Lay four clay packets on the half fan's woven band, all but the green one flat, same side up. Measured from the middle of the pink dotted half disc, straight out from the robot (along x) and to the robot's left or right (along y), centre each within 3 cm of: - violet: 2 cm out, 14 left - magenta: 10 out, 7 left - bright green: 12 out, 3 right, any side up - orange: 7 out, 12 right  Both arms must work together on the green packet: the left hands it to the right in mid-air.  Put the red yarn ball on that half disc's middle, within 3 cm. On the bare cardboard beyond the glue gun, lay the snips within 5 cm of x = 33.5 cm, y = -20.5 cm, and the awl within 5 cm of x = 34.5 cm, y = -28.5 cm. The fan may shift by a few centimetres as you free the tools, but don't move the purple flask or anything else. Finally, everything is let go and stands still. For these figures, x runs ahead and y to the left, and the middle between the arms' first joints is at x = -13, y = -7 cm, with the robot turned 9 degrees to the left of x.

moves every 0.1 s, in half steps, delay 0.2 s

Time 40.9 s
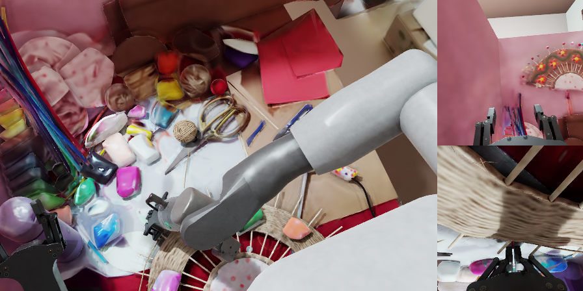C567 R465708301457588519460500409003e560617317 L431634284467450580593499538057e482647159

R469496517e487516490
R467496511e486520487
R463494505497504501498
R459492504
R457482503
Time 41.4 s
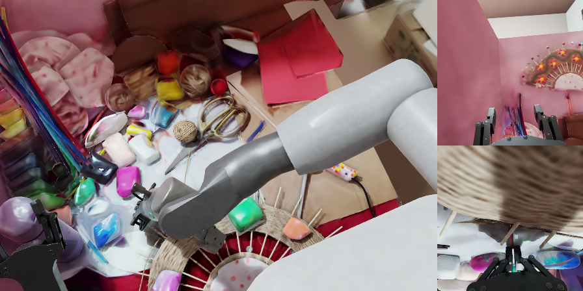C567 R458708305458589521457501410003e556618314 L431634284467450580593499538057e482647159

R457474503499502502498
R452446509e476496489
R453424516e478486495
R467448510
R485478504
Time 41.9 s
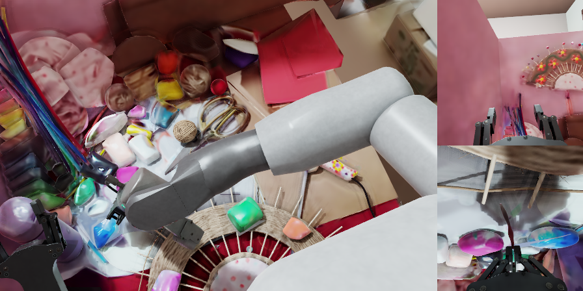C567 R448699307459589520456500410003e549618312 L431634284467450580593499538057e482647159

R498496499
R498496499
R498496499
R498496499
R497496501
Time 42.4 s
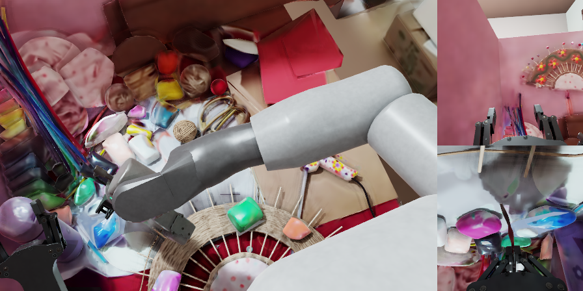C567 R446697308458588520456500410003e548617312 L431634284467450580593499538057e482647159

R497496501
hold
hold
hold
hold
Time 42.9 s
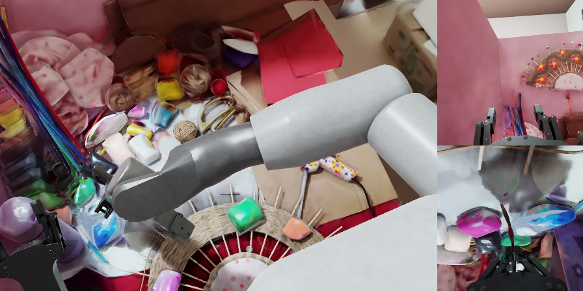C567 R446697308458588520456500410003e549617312 L431634284467450580593499538057e482647159

R522500510500510500498 L519498517492500499500
R544500519500520500498 L536494533486502496500
R555504524500524500498 L542502534485504494500
R553502524500524500498 L540518533483504495500
R554502522498522499498 L538528532481504494500e495498498
R556502523498522499498 L539530530481504494500e486498496
R557502525500524500498 L541534531480506496500
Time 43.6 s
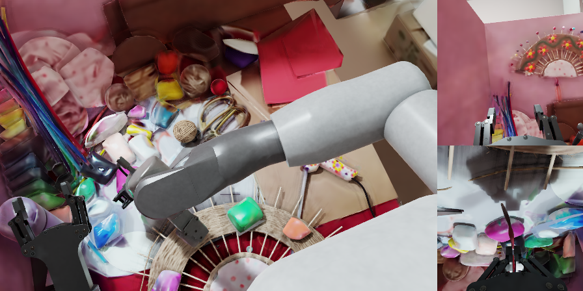C567 R458696314463588529438500421003e557619315 L440638293467465588593501536057e486646159

R556502523500524500498 L536536531481506494500
R554502522500524500498 L532534532481504494500
R554502522499524502498 L530534531481504494500
R556502523497524501498 L528534530483504495500e482514512
R557502523498524499498e531480514 L526534531483504495500e476516514
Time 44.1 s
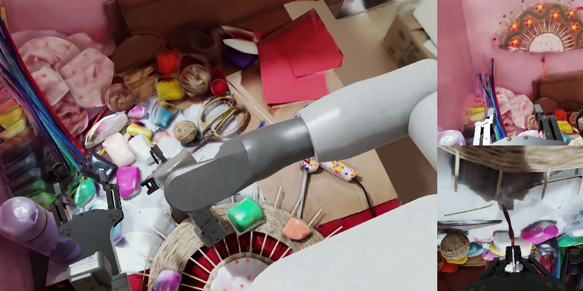C567 R472696320470588537422500437003e566620317 L449649301470485594595503531057e485648160

R555502524500524500498e526472516 L526538531480506496500
R557498530503522499498 L522538529480506496500
R558500528501522498498 L515540524479506493500
R557502525500524500498 L511542520477506492500
R555502524500524500498e526470511 L504546515476506494500
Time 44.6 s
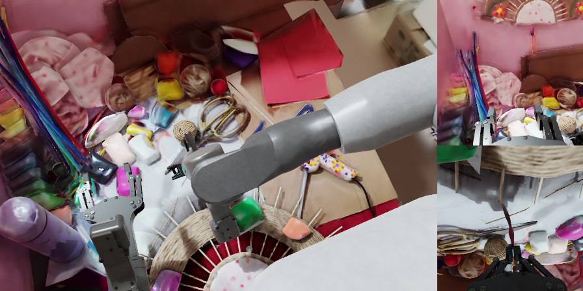C567 R486696327479588542411500455003e574617320 L455661308474506596597504526057e481652164

R556502523498524499498e520460513 L499548513476506494500e476516520
R556496531503522499498 L493552510475506493500e472518523
R557500530503522499498 L491552509472506494500
R557502525500524500498e525472507 L491552509472504494500
R557502523500524500498e520464509 L493550510474506495500
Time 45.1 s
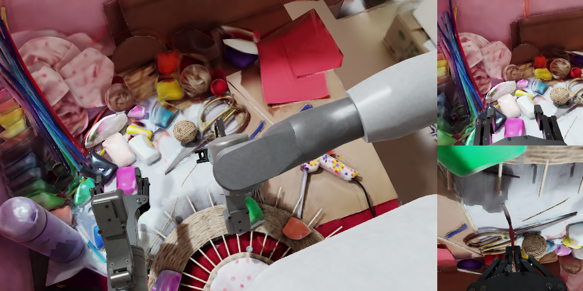C567 R500696333489588546403500476003e581612322 L455676311481532593598502519057e477656170

R556496531503522499498 L493550510475506493500
R556500527500522500498 L491550511475504493500
R559502526500524500498 L493540510480504496500
R557502523500524500498e517464505 L494532508484504497500
R556502523498524499498e513456506 L496516505490502498500
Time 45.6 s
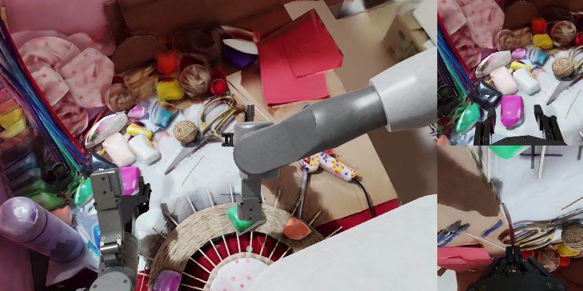C567 R513696339498588547400500495003e587607322 L455689312487553584599501514057e474660177

R557494534503522499498 L496500505
R556498531503524499498 L498498504
R557500525501524498498e518474499
R557500525500524500498e515468500
R558496532503524499498
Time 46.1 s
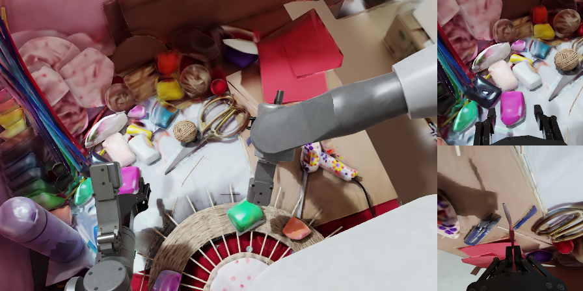C567 R528696345509589545402500520003e593601323 L454692313489558581599500513057e472662181

R560500529501526498498
R559502526500526500498
R558500528500524500498e516470498
R559500526500524500498e512464499
R557494534504524500498
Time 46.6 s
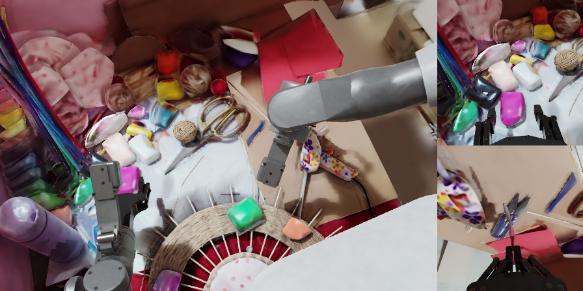C567 R543697351519589541409501541003e599597322 L454692313489558581599500513057e472662181

R557498530503524499498
R558500528501524498498
R560502527500526500498e513480495
R559504526500524500498e511478496
R558502532503522499498
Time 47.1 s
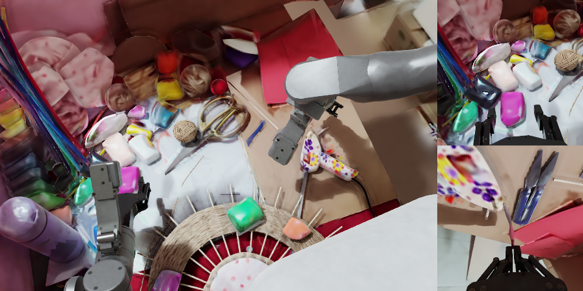C567 R556697358528589536420500560003e603594321 L454692313489558581599500513057e472662181

R549514524503520499498
R540526518501516498498
R529536509498510499498
R521542507500506500498
R510538502e488514503
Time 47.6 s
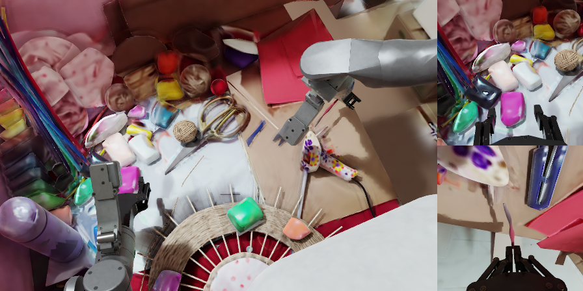C567 R566700363533588533429500571003e604593320 L454692313489558581599500513057e472662181

R503530497e485510504
R504514500500500500514
R504506500500502500514
R504504500500500500510
R503504499
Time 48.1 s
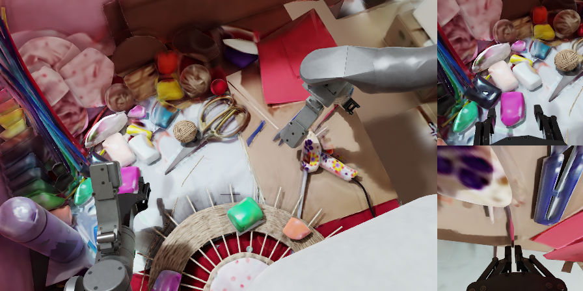C567 R568706364534588532431500572010e603596321 L454692313489558581599500513057e472662181

R501484498
R499468497
R498474499
R499478497
R502476496
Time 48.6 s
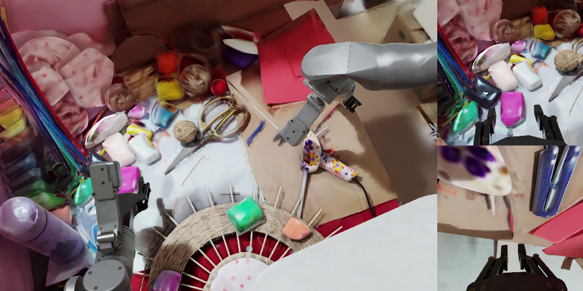C567 R567702363533589532430500572015e604594320 L454692313489558581599500513057e472662181

R500474500
R500480500
R501484498
R503486499e496482500
R503486499e496480500
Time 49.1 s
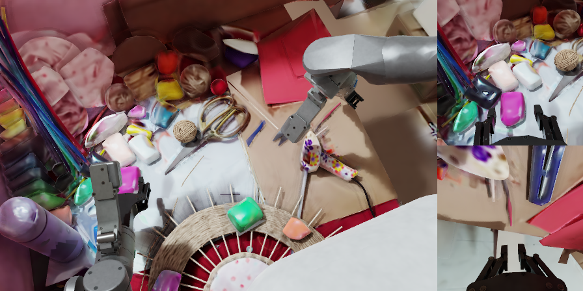C567 R567697363533589532430500572015e605590320 L454692313489558581599500513057e472662181

R499484502
R498488499
R501494498
hold
hold
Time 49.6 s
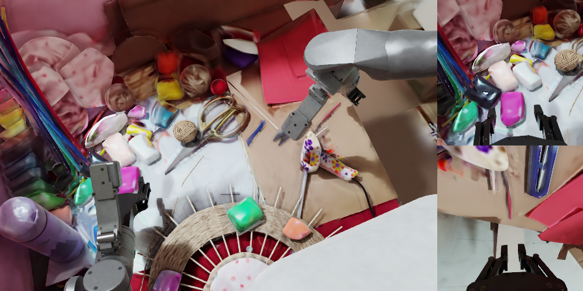C567 R566694363533588533430500572015e605587320 L454692313489558581599500513057e472662181

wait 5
R496500505e495500502
R486500516502492501500e492500503
R471498531504482502500e487502505
R455496543505474502500e480502506
R439496554507468503500e474502508
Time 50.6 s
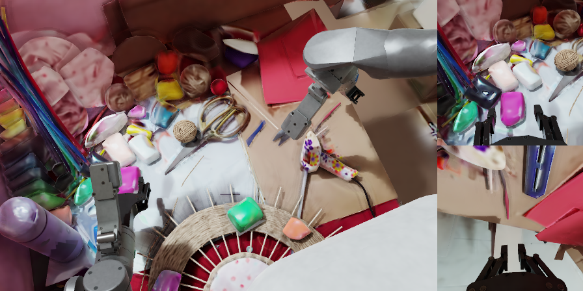C567 R564694365531588535426499568015e603587320 L454692313489558581599500513057e472662181

R426494559507460505500e470504509
R415494559505456504500e468504508
R405492556505452502500e461504509
R396492548505448502500e459504508
R393492538501448503500e457504507
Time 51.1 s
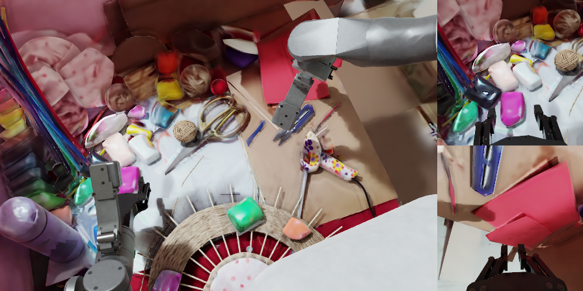C567 R545692380513587548407494535015e596588322 L454692313489558581599500513057e472662181

R395494525497446501500e456504507
R397494515498446499500e455504504
R403498503495448496500e455506504
R412500492492450494500e453508503
R422502483490452493500e456506500
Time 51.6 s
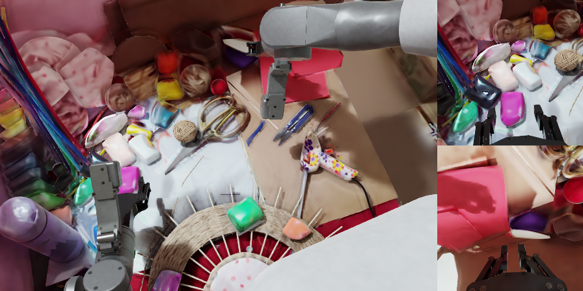C567 R521691385491588547401495491015e587588323 L454692313489558581599500513057e472662181

R434502475488456492500e457506498
R446504469486460492500e459506499
R459504469487466490500e461506498
R469502467488470488500e464506497
R475500467487474490500e467506496
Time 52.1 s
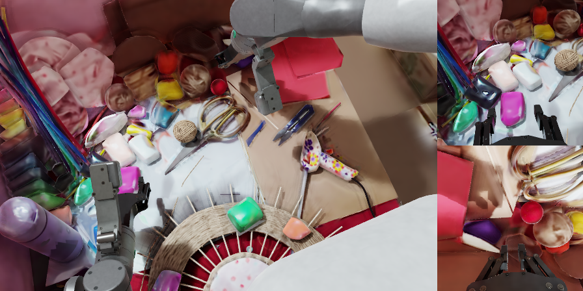C567 R504692378482594529414499449015e575590323 L454692313489558581599500513057e472662181

R482500472489480491500e471506496
R488500477491486491500e477506497
R489500480492490494500e482504496
R493500490495494498500e490502498
R495502496e496502500
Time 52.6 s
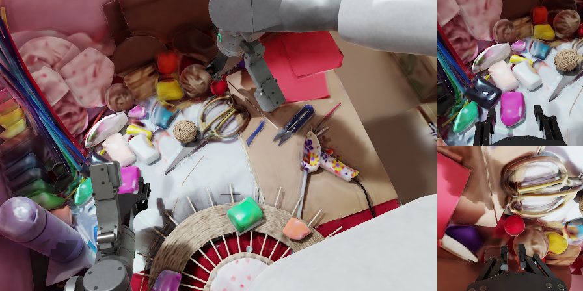C567 R501692372487598517424501435015e569591323 L454692313489558581599500513057e472662181

R497502497
R497502497
R496500498
R496500498
R496500498
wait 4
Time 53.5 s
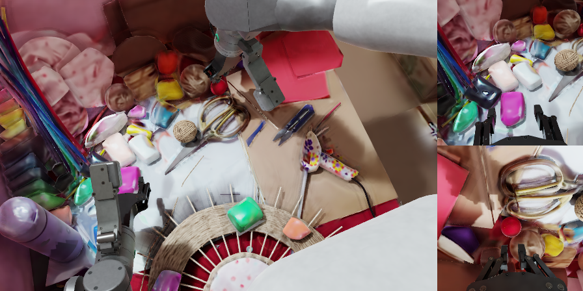C567 R501692371487598516424500435015e568591323 L454692313489558581599500513057e472662181

R500500500500500500530 L498518505500492504500
R500500500500500500530 L495536511500484511500
R500500500500500500518 L505544513499488506500
L505542513499492502500
R497516501509500489500 L500538511
R497530503520500480500 L501534512e489504510
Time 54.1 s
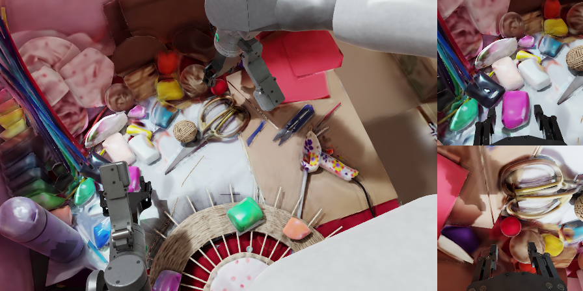C567 R500692371487598516424500434045e567591322 L453699315479557580597505522057e476663183

R495540496517498481500 L499526508e482502507
R499542497511498485500 L498518505
R501542503507500490500 L498508504499500502463
R502540505505500493500 L501502503499500502463
R504532506 L502502501499500502474
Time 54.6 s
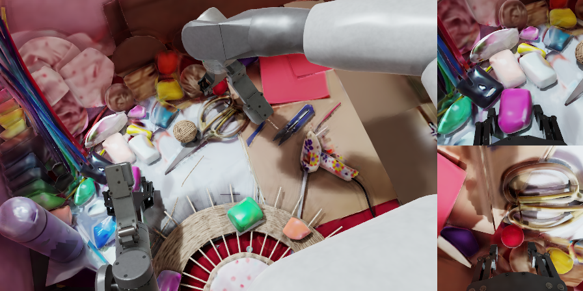C567 R499701372500596528426518435045e559596320 L452706317478557579597506523047e475664185

R502526501e501528498 L502502501500500500475
R502512501500502500465e506520501 L501500498500500500475e486498498
R503504499499502502465 L501500498500500500475e486498498
R505500504500502500477 L500484500
R504500502500500500483 L502470501
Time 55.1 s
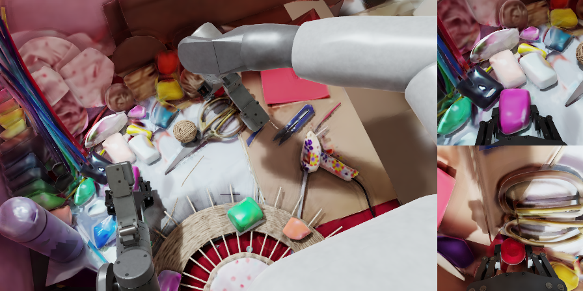C567 R499706372501596529427520435030e557602319 L453706317477557579597506524045e474664186

R502500501500500500483 L501444503
R502500501500500500483 L499436502
L497450503
R501482503 L497478503
R501468503e516492507 L497494501
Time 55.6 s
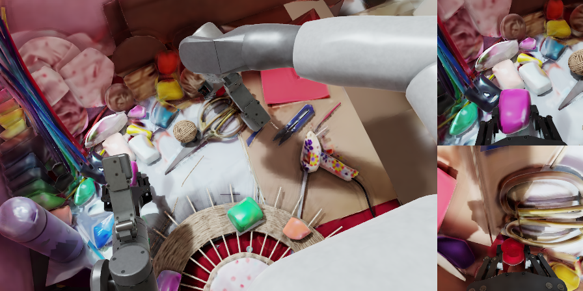C567 R500706372501596529427520435027e558601319 L453696317477558579597507523045e474664186

R499476502e515498505
R497482497
R500482496
R500478500 Le486498498
R500482500 Le484498497
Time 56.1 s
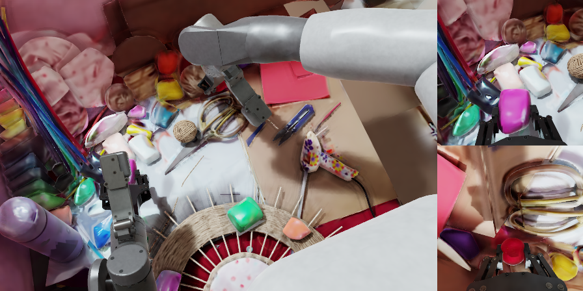C567 R500701372501596529426520435027e560600320 L453695317477557579597506523045e474664186

R500484500 L501496503
R500484500
R500484500
R500484500
R500490500
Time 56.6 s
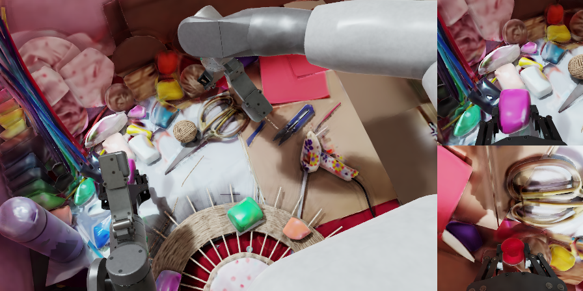C567 R500696373501596529426520435027e561597321 L453695317477557579597506523045e472664186

hold
hold
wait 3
R504500476500488500490 L520500485500514500490
R506500452500476500490 L540500470500528500490
R504500441500470500490 L545506457497532501490
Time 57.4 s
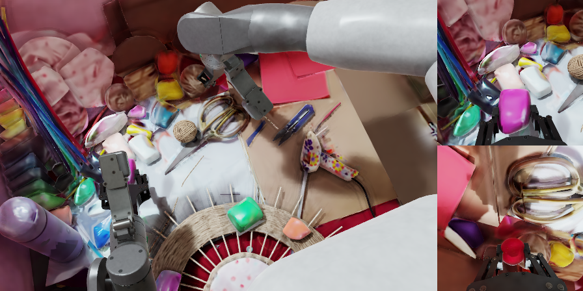C567 R500695372500596529427520434027e563596321 L453694317479557580597506521045e471664185

R504498441500468500490 L546504455497534501490
R507500440500468500490 L545504457500534500490
R507500440500470500490 L541504457500532500490
R507500440498470499490 L544506456497532501490
R506500442498470499490 L543504458497534501490
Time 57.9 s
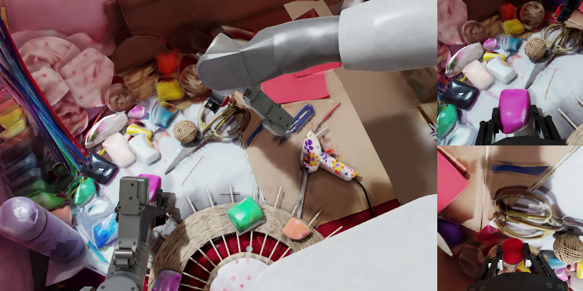C567 R501694356492595529450521416027e572590323 L467694307506556582599506488045e456654173

R507500440500470500490 L543502458497534501490
R508500438500470500490 L541502457499532502490
R508500438498470499490 L543502458499532502490
R507500440498470499490 L543506458497532501490
R507500440500470500490 L539510462500530500490
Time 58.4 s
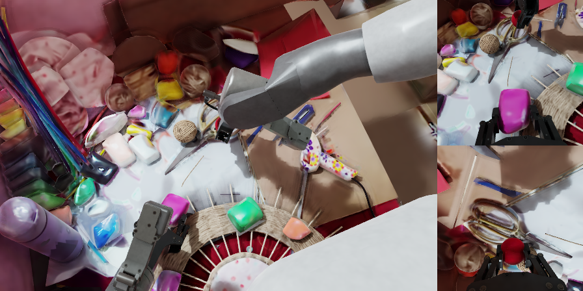C567 R502694340485596525475521405027e578587323 L479694296531557576591506459045e444645168

R507500440500470500490 L532514466499526502490
R507500440498468499490 L520526474497518501490
R509500440498468499490 L516530483498512499490
R509500440500470500490 L506532492
R508500438500470500490 L500530496
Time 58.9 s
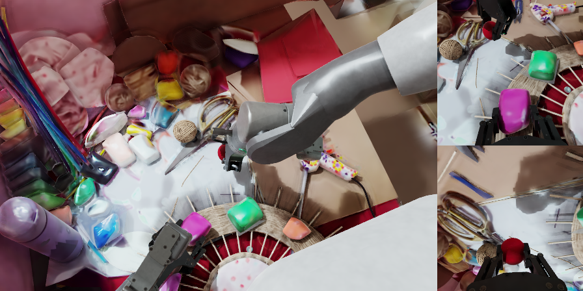C567 R503693327479596520501521402027e581584323 L487697290545556569581506442045e437640168

R508502438498470499490 L498518499499500502518
R509502440498470499490 L500506500499500502518
R509500440498470499490 L500502500500500500514
R508500438498470499490
R508500438500468500490e497502501 L498490499
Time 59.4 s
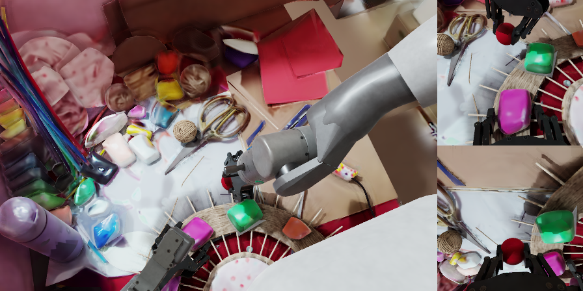C567 R505693312474595514527521406027e582581323 L487701289546557568580507440060e437640169

R509502436501468498490e496504500 L499478497
R510502434498470499490 L499462497
R507500435498468499490 L499454497
R508500438499470497490 L498472499
R508500438498470499490 L500492500
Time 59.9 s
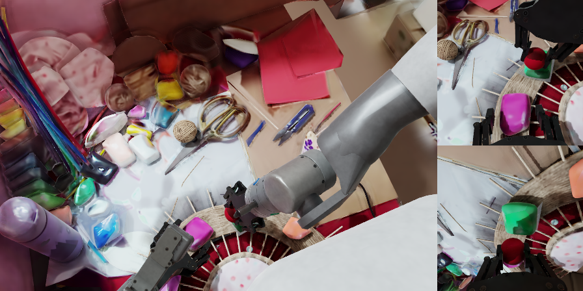C567 R506693296471595506553521418027e580580323 L487695289546557568580506440061e436639168

R508502438498468499490e485502500
R510502439501468498490e480504500
R509500436498470499490
R508500438498470499490
R507502464501482498490
